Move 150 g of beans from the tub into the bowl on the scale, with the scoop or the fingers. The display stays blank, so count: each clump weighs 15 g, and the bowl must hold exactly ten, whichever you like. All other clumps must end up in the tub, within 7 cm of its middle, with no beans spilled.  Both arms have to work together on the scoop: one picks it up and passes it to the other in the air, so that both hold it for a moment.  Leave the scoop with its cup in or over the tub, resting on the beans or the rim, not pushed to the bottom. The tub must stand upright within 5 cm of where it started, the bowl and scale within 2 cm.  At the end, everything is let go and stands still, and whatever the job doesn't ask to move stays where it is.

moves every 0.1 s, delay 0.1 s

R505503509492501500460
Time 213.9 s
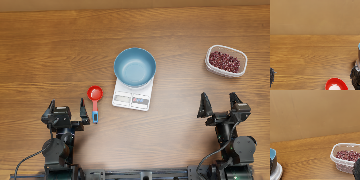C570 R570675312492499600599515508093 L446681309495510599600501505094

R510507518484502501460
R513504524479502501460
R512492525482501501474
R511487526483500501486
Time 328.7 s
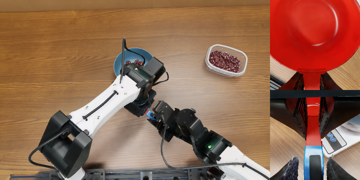C570 R518700299434558548559500581030 L509701305510599491559501581019

R500502500499501500492
R500500500500500500492
R500500500500500500484
R500499500500500500485
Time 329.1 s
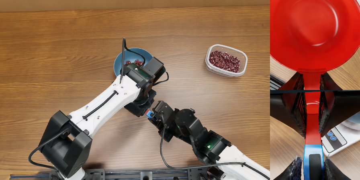C570 R518700299435559548560500580020 L509701305510599491559502581019

R500499500500500500488
R500499500500500500488
R500499500500500500492
R500499500500500500492
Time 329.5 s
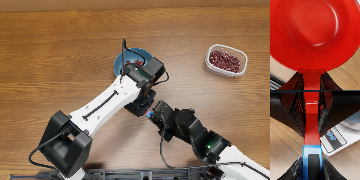C570 R518700299435559548560500580018 L509701305510599491559502581019

R500499500500500500492
hold
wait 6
L499499501501500500527
L499499501501500500527
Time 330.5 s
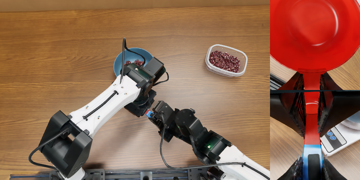C570 R518701299435559548560500580018 L509701305510599490559502581023

R499498501 L499499500500500500518
R498497501
R498497501
R499497501
R499497501
R499498501
R499498501 L499489500
R499498501 L498478500
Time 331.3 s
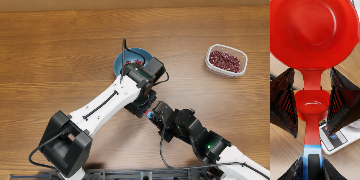C570 R518701298435560548560501580018 L509701305510599490559502581045

R499498501 L497469501
L495466501
L488469498505500500500
L483470494507500502500
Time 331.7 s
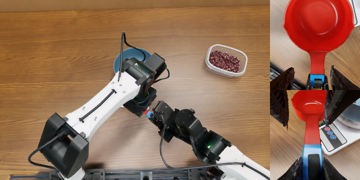C570 R518701298435559548560500580018 L508693304508599488559505580045

R510499506500506500490 L476476491509500506500
R520498512499512500490 L470483490510499509500
R529499517498517500490 L467490487511499512500
R535502520497521499490 L464496483509499514500
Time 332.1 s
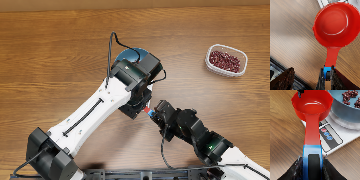C570 R519700299436558550562500578018 L503685302506600495560500580045

R536502520497522499490 L473500488507499511500
R537502520497522498490 L482502495505498508500
R537502520497522498490 L488504497502498506500
R537501521497522499490 L491504497501498505500
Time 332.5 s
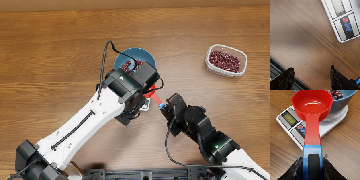C570 R530699306450560562579502562018 L496683298498600503560499580045

R538501521497523499490 L492504496501498504500
R538500520497523499490 L492504496500498504500
R537499520497523499490 L493503497
R537500520497523499490 L496501499
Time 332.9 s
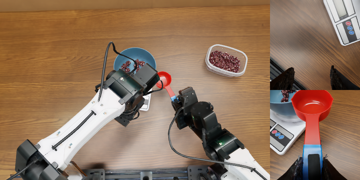C570 R541699313465561571591502542018 L495684298495600503559501581045

R537501519496522498490 L498500499
R538502518496522498490
R538501519497522498490
R538502518497523498490
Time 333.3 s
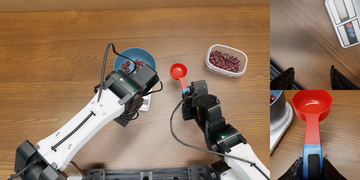C570 R551698319482563575598502521018 L494684297494600503558501581045

R538502518496523499490
R539501518497523499490
R540501517497523499490
R539502516496523498490
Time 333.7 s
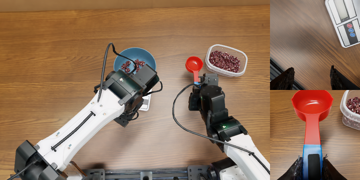C570 R561697325499565576600502499018 L494684297494600503558501581045

R539501516496523498490
R539501516497523498490
R540502515497520499490
R540503514497517499490
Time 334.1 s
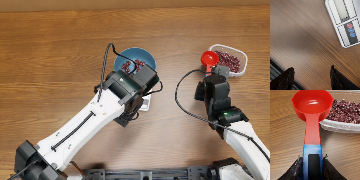C570 R572697332516567573597501477018 L494684297494600503558501581045

R539505514497511499490
R536507515498506499490
R530515513
R522524511497498499490
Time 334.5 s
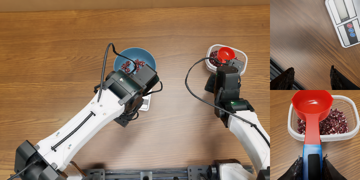C570 R584697337527566570593501463018 L494684297494600503558501581045

R512534505496497499490
R506542498494497500490
R502544491492497500490
R502541487492498500490
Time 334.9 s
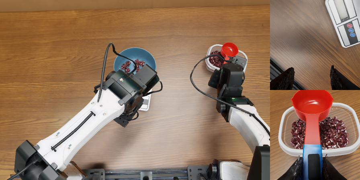C570 R588702343527563573593502464018 L494684297494600503558501581045

R502529488493498500490
R503523488493499500490
R503518489494499500490
R502518489494499500490
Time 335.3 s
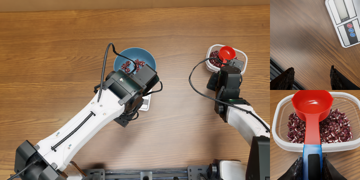C570 R588706342526564572594501465018 L494684297494600503558501581045

R503518489494499500519
R503517489494499500519
R502514491495499500512
R500509495497499501500
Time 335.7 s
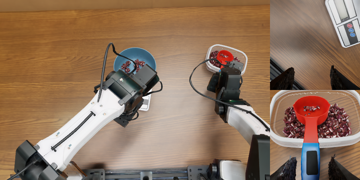C570 R589709341526566570594500465035 L494684297494600503558501581045

R500505497
R500503498
R500502499
R500501499
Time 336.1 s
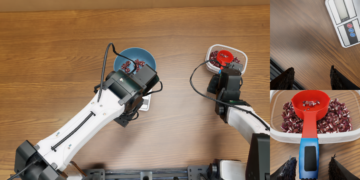C570 R589710340525568569594500466035 L494684297494600503558501581045

R498494495
R497486492
R496476490
R495467494505500499500
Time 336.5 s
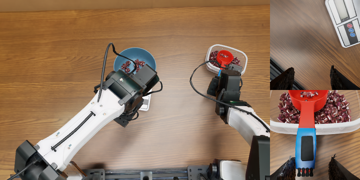C570 R589711337525571565594499466035 L494684297494600503558501581045

R495468496505501499500
R495473498505501499500
R496474501506501499500
R498473503506502499500
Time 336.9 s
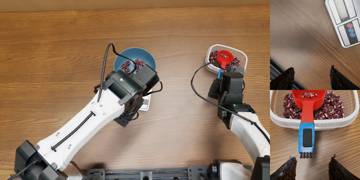C570 R587706333524572565594498466035 L494684297494600503558501581045

R498475503505502499500
R499474504506502499500
R499471507507502499500
R498469507508502499500
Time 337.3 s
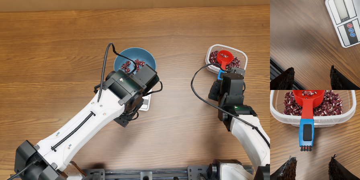C570 R587705331524573564594498466035 L494684297494600503558501581045

R498472508507502499500
R499475509507502499500
R500477509507502499500
R500478509507502499500
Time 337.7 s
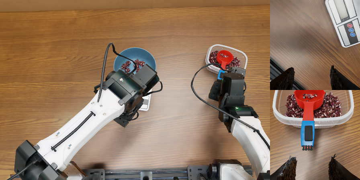C570 R586703330524572565594498466035 L494684297494600503558501581045

R500479509506502499500
R500479509506502499500
R501482507505502499500
R501490504503501500500
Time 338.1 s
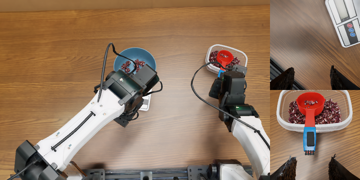C570 R586699332525569567594499465035 L494684297494600503558501581045

R501496501
hold
hold
hold
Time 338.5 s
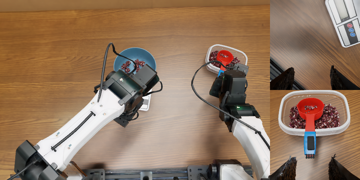C570 R587698332526568568594499465035 L494684297494600503558501581045

hold
hold
hold
hold
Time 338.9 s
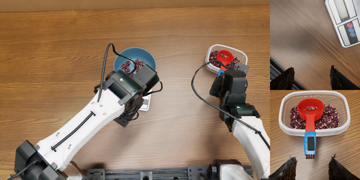C570 R587697332526568568594499465035 L494684297494600503558501581045

hold
hold
hold
hold
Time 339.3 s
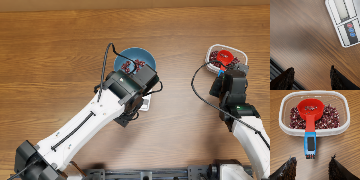C570 R587697332526568568594500465035 L494684297494600503558501581045

hold
hold
hold
hold
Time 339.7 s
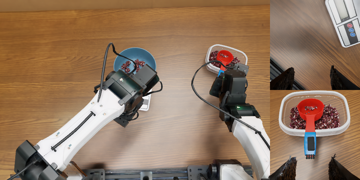C570 R587697332526568568594500465035 L494684297494600503558501581045

done
